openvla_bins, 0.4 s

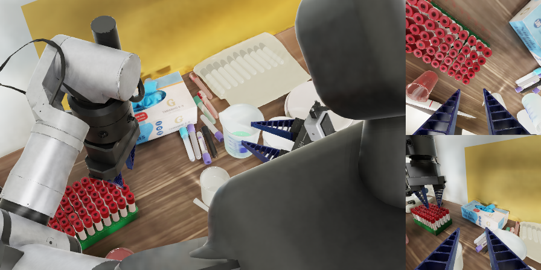R 85 -2 980, -91 -31 29, 42 -74 53, 43. L -139 70 980, 1 57 82, 34 -78 53, 39. Camera 977, 0 -57 -82

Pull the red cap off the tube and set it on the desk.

121 140 124 134 115 125 102 134 136 129 128 112 105 95
